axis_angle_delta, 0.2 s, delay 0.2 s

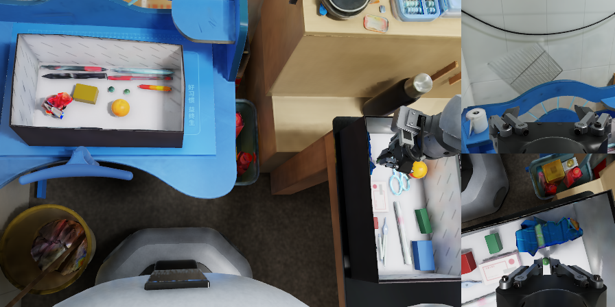R 306 -458 91, -1 0 -100, 96 -29 -1, 11. L 414 325 327, 93 -27 -26, -28 -96 0, 90. Camera 153 0 906, 21 -14 -97, -4 -99 13

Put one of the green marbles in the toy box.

right position: 0.1 -0.1 -0.3; rotation: -0.89 -0.28 -0.37 0.2; gripper: 0.0
